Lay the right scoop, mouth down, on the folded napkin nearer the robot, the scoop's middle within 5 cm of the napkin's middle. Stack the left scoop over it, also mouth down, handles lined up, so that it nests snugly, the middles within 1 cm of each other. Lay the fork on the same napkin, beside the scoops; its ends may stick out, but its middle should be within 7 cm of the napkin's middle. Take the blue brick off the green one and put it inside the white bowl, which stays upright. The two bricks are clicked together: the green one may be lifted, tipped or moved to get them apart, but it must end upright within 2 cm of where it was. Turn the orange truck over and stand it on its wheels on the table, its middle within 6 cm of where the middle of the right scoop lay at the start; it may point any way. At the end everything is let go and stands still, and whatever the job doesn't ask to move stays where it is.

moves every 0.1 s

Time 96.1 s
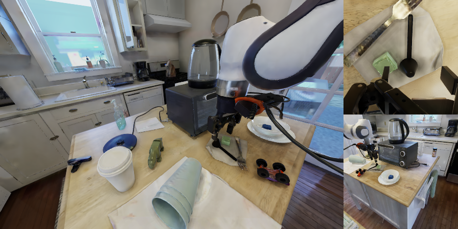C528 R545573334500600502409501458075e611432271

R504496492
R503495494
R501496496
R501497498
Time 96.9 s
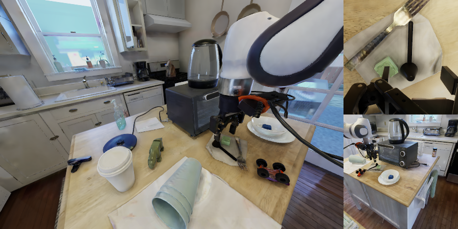C528 R547571332500600500409501458075e612431269

R499502501
R499502501
R499502500
R499502500
R499502501
R499501501
R499501501
R501500497500498500500e501499499
R507497487500491500500e507494491
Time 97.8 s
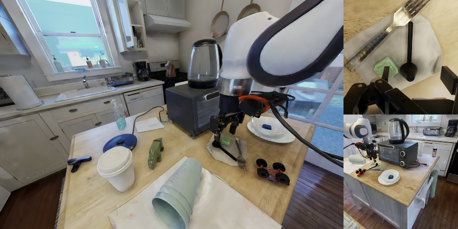C528 R547571331500600500410500456075e613431269

R516492472500483500500e515487479
R527487457500475500500e527480466
R535481445501470501500e538475454
R541479438502467502500e546474447
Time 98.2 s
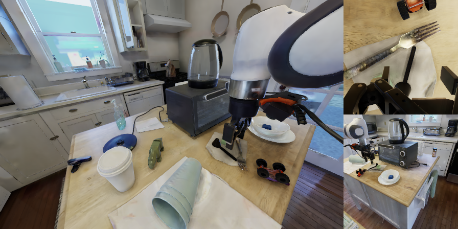C528 R552571323502600498421500439075e615428265

R543481439502467503500e550476446
R540484446502471503500e548481451
R531487461502479503500e539487462
R518490478503488503500e528492475
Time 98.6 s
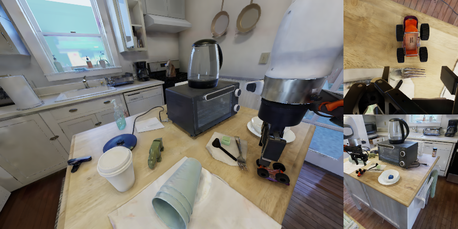C528 R564568306503600498444500417075e627422252

R508492490503494503500
R502494497502497503500
R500496500502498502500
R498497502502499502500
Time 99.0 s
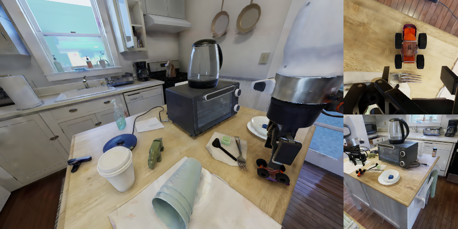C528 R566567304502600498447500415075e630422250

R498497502502500502500
R498497501
R500497500
R500498500
